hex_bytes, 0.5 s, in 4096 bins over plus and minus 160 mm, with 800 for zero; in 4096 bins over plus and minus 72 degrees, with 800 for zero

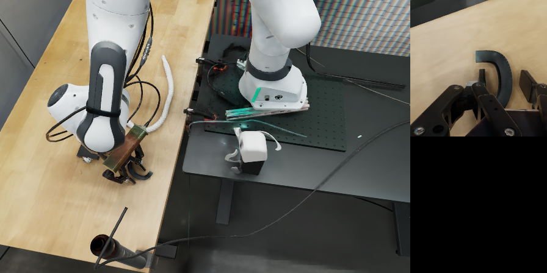R -209 883 317, 37 90 -24, -53 0 -85, 47. Camera 887, 0 89 45, 100 0 0

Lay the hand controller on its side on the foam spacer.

8D27A376082A84C7D77B5
